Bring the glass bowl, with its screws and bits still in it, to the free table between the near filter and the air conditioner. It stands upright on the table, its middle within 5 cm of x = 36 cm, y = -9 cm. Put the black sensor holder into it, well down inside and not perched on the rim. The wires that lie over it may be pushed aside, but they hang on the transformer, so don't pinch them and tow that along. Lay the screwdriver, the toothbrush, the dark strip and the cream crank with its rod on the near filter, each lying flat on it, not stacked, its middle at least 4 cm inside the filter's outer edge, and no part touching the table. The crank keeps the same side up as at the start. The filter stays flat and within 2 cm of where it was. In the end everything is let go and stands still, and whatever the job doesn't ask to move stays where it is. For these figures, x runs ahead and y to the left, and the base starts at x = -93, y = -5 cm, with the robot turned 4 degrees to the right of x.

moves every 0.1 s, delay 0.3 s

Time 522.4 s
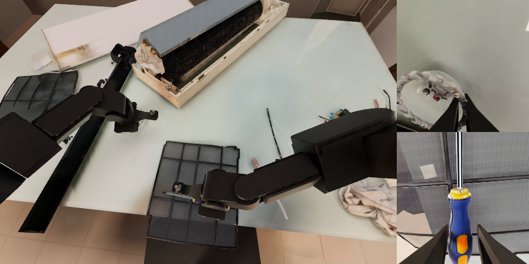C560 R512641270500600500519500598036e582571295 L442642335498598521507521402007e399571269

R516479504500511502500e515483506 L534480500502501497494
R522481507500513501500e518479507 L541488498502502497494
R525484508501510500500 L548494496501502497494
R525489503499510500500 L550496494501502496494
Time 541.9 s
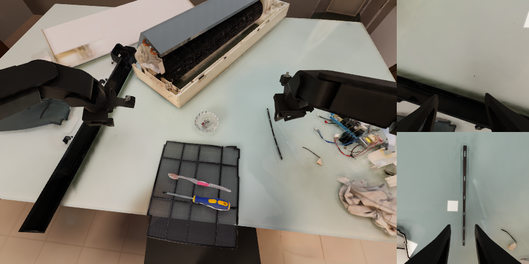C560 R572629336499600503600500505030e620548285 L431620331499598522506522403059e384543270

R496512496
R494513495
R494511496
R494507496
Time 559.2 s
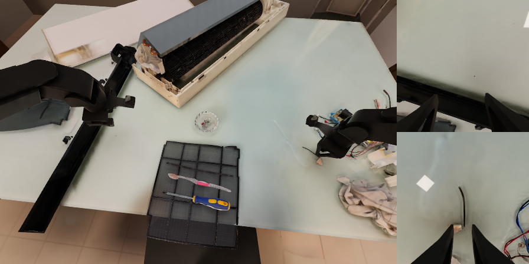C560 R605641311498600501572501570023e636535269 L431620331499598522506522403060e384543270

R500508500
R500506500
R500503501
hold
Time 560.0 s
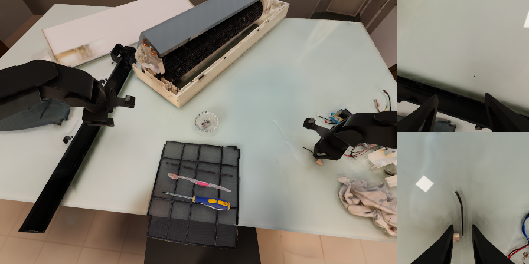C560 R605645311499600501572501569023e635537271 L431620331499598522506522403060e384543270

R499503500
R500504500
R500504500
R501502500
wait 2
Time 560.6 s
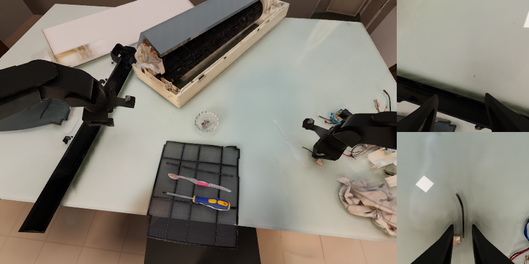C560 R605646311498600501572501570023e634537271 L431620331499598522506522403060e384543270

hold
R500501500500500500477
R501501500500500500477
R500500499500500500490
hold
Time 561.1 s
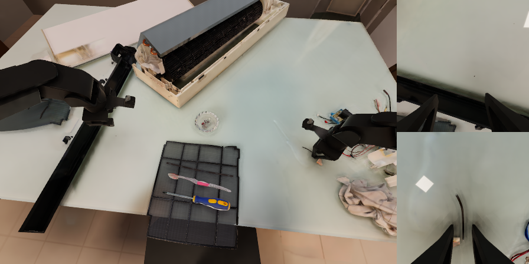C560 R605646311498600501572501570010e634538271 L431620331499598522506522403060e384543270

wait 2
R499486500
R497471500
R480459501502495501498
R465452507504491502498
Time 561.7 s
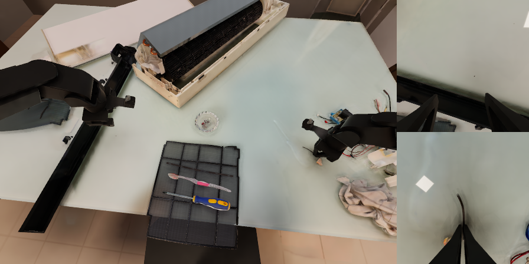C560 R605646311500600500572500569003e635537270 L431620331499598522506522403060e384543270

R455458509504489503498
R456467508503491504498
R459476507502492503498
R456478509503491503498
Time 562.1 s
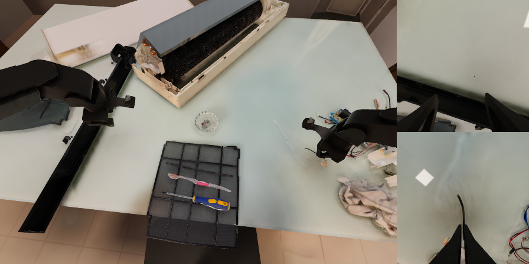C560 R597635307502600498566501575003e636533269 L431620331499598522506522403060e384543270

R453481509504490503498e492507511
R455483508504490503498e491509512
R455488505502492504498
R457496496500491502498
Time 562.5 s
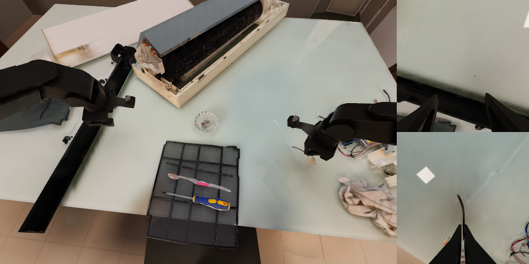C560 R584629307502600499557500582003e634534273 L431620331499598522506522403060e384543270

R457497496500491501498
R457496495500491502498
R458497495500491502498
R461498494499491501498
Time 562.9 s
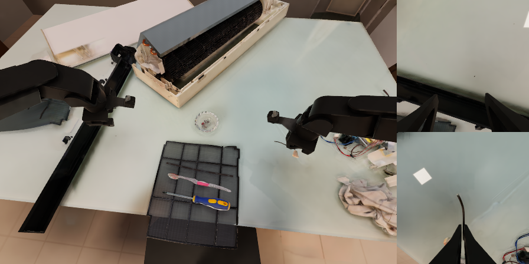C560 R569627309501600501549499587003e628537279 L431620331499598522506522403060e384543270

R460499494499491501498e479516516
R460499494500491501498e478516516
R459500495500492503498
R459498499500491502498
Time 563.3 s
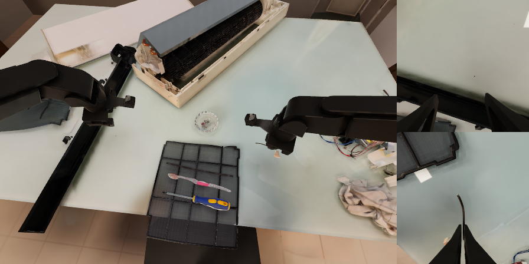C560 R554627307501600501539499592003e620542287 L431620331499598522506522403060e384543270

R461502499500492501498
R462505500501493501498
R467511498500493500498
R468514497499493499498
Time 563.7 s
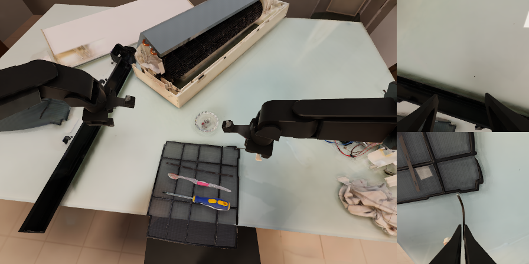C560 R538628305499600501528500596003e610548293 L431620331499598522506522403060e384543270

R471514499499494499498
R474512500500494500498
R482510500500495500498
R490512499
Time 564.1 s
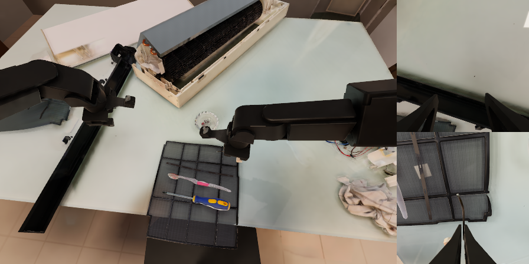C560 R524632304499600500519500598003e598553299 L431620331499598522506522403060e384543270

R494512500
R496512500e490501504
R497508500e491499504
R498504502
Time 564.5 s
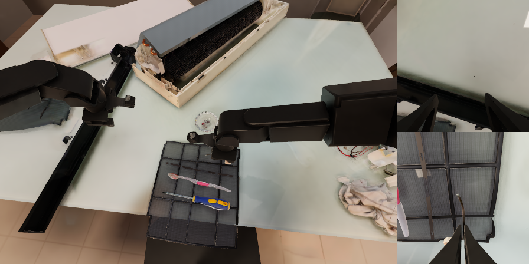C560 R519637304499600500515500599003e591556301 L431620331499598522506522403060e384543270

R499503504
R500504504
R500503502
R500504500
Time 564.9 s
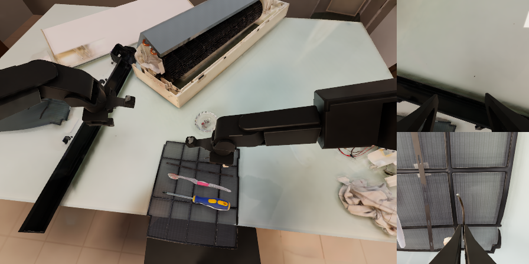C560 R518640304499600500514500599003e589557301 L431620331499598522506522403060e384543270

R499505499
R499503499
hold
hold
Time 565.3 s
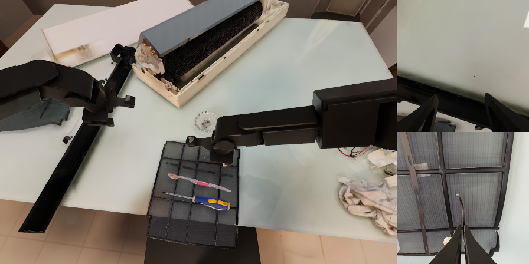C560 R518642304499600500515500599003e589557301 L431620331499598522506522403060e384543270

hold
R499499500500499500514
R500499501500499500514
R500499501501500500511
hold
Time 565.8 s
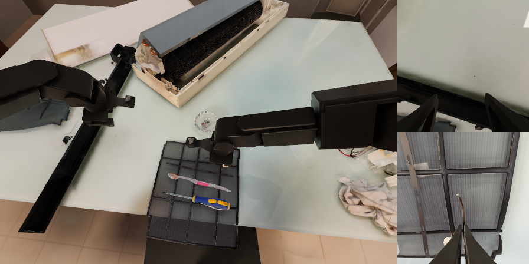C560 R518643304499600500514500599005e588558301 L431620331499598522506522403060e384543270

hold
hold
R503486501
R506472502
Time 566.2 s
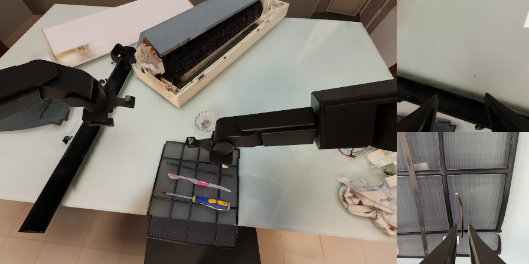C560 R518643304499600501514500599014e589557301 L431620331499598522506522403060e384543270

R518466503500504501506
R530461514502509502506
R536468517502510501506
R533476514502507501500
R530483512501507501506
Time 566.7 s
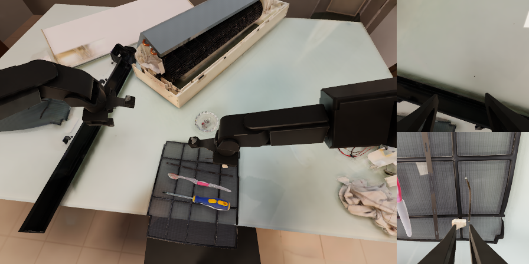C560 R525634303500600499518501598018e595553300 L431620331499598522506522403060e384543270

R532485512501509501505
R535487515502509501506
R535489514502509501505
R535490515502509501506
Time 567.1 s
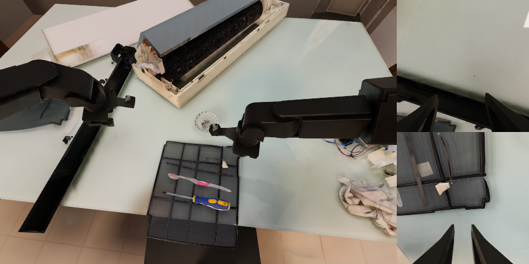C560 R538630306501600498528501596022e608547295 L431620331499598522506522403060e384543270

R535491514502508501505
R536492516502509500506
R537492516502509500505
R538493518503509500506
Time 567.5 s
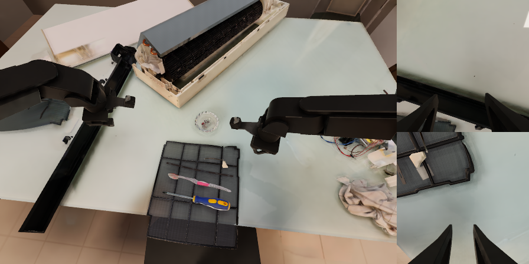C560 R551629308500600498537502593028e617543289 L431620331499598522506522403060e384543270

R540493518502510500505
R539493518502510500506
R540492519503510499505
R539492518503510500506e517492480
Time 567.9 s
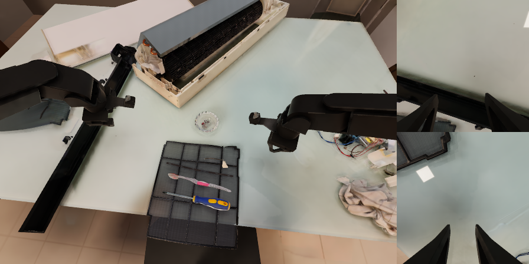C560 R564629310499600497546503589033e625539283 L431620331499598522506522403060e384543270

R539492518503509500500e516493481
R540495516502510500505
R541500509500510499500
R541499510500510499506
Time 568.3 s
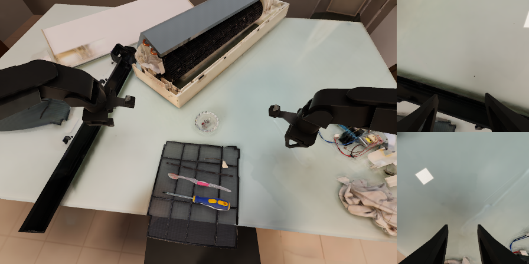C560 R578626317499600501554500584038e631535277 L431620331499598522506522403060e384543270

R541498510501510500505
R541497512502510500506
R542496512501510499505
R542496512501510499506
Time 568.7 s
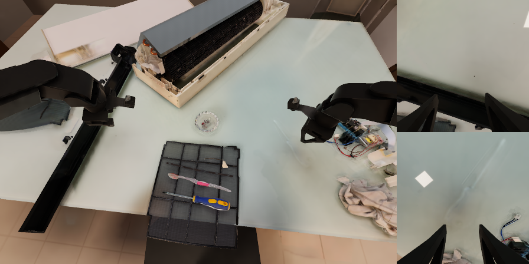C560 R591627319499600500562501578043e634533273 L431620331499598522506522403060e384543270

R541495513502510500500
R543495512502510499506
R543495512501510499505e506500490
R542496512501511500506e505502491
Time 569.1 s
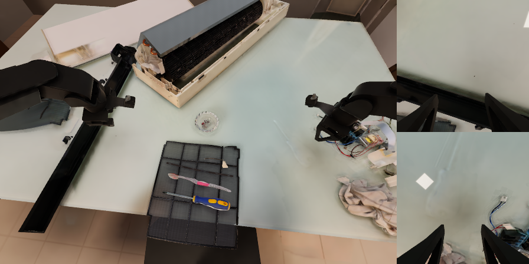C560 R605628321498600499569502572048e637531269 L431620331499598522506522403060e384543270

R542498511502512500505
R544503504500511499506
R542501505500511499505
R530499505501508499500
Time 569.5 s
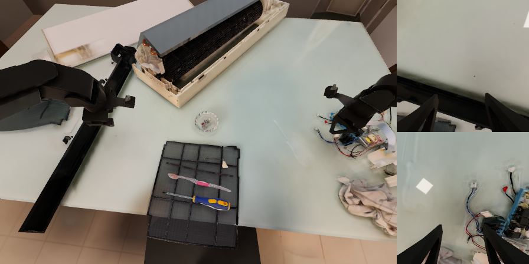C560 R618626327499600501576500564053e638531268 L431620331499598522506522403060e384543270

R523503505501506500500
R519506504500505501500
R521508504500506500500
R514507503500504500500
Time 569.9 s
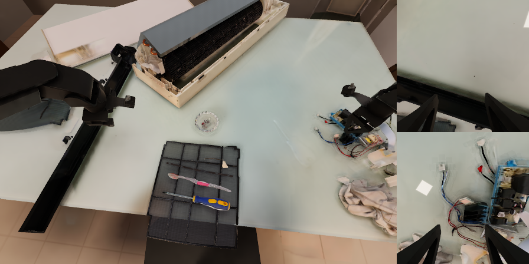C560 R629627328499600501581500558056e637531268 L431620331499598522506522403060e384543270

R507509501
R502510501
R501511499
R501510499
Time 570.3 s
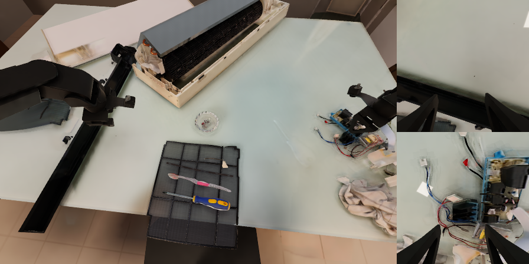C560 R635629329499600501584500554056e636533269 L431620331499598522506522403060e384543270

R502510499
R502510499
R502509498
R502506498
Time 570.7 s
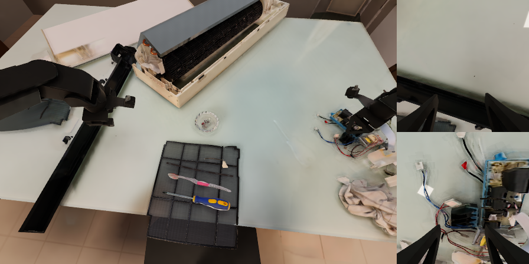C560 R635632330498600502584501553056e635535271 L431620331499598522506522403060e384543270

R503504498
R502503498
R501503498
R500503498
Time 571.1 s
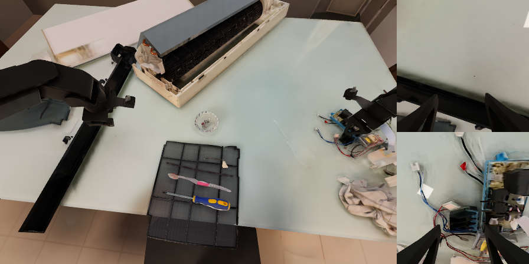C560 R635634330498600502585501553056e634536272 L431620331499598522506522403060e384543270

R500503498
R500502498
hold
hold
hold
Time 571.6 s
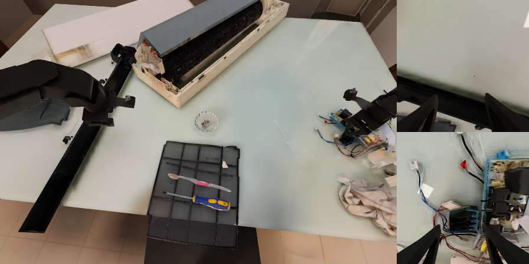C560 R635635330498600501584501553056e634536272 L431620331499598522506522403060e384543270

R501505500
R502509500500499500500
R502511499500498500500
R501507499
R502506498
R502508499
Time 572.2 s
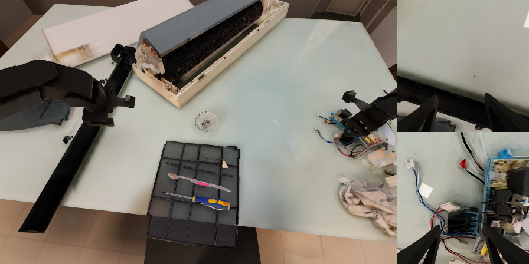C560 R636637330498600502584501555056e633537272 L431620331499598522506522403060e384543270

R501509499
R500509498
R501505498
R501502498
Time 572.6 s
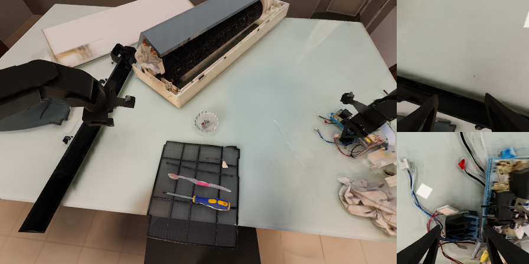C560 R636640330498600502584500555056e632539273 L431620331499598522506522403060e384543270

hold
hold
hold
R500503499
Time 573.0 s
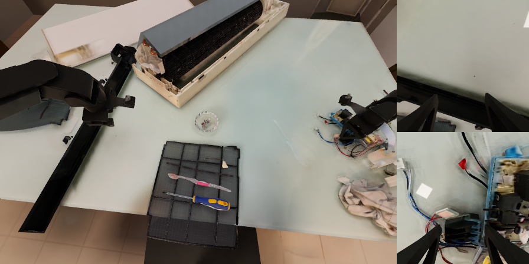C560 R636641330498600502584500555056e632540274 L431620331499598522506522403060e384543270

R500505500
R500507500
R500507499
R501504498
R502502499
hold
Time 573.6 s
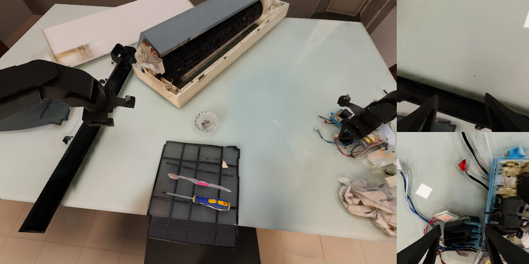C560 R636643330498600502584501555056e631541275 L431620331499598522506522403060e384543270

hold
R500501499500500499495
R500501499500500499495
R499500498500500500490
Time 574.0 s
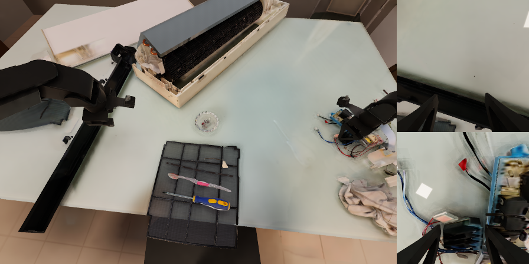C560 R636643330498600502584501555056e631541275 L431620331499598522506522403060e384543270

R499500499500500500490
R499500499500500500490
R499500499500500500490
R499500499500500500495
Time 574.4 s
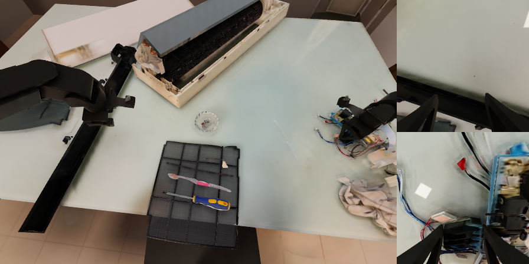C560 R636643330499600502584500554047e631541275 L431620331499598522506522403060e384543270

R500500499500500501495
R501499499502500502495
R503498499505500503505
R503497497508500505500
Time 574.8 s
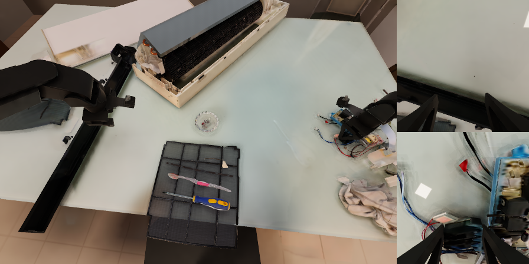C560 R636643330499600502584500555047e631541275 L431620331499598522506522403060e384543270

R503496496510500507500
R503497495510501507500
R503497496510501507500
R501498496508500505500
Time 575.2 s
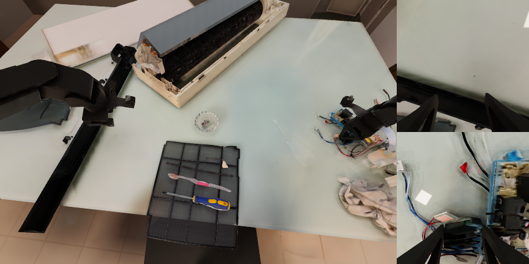C560 R636642330491599513583500555047e633540271 L431620331499598522506522403060e384543270

R502499497505500503500
R500499498503500502500
hold
hold
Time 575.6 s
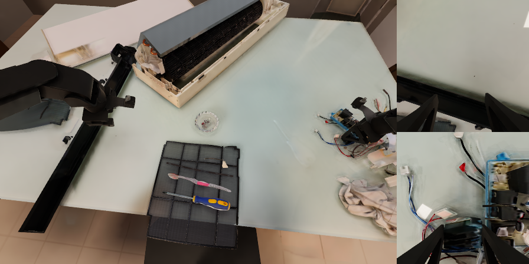C560 R637641329484595525584500555047e637539267 L431620331499598522506522403060e384543270

hold
hold
R496498506
R492495513
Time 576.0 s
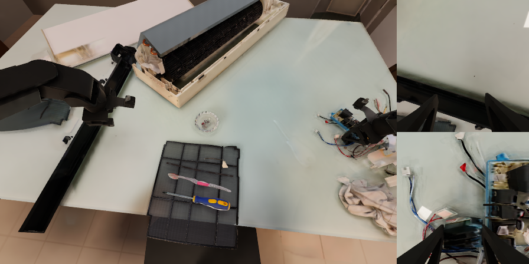C560 R637641329483595526584500555047e637539266 L431620331499598522506522403060e384543270

R488492519
R483489525
R472483523501499501500
R463474523
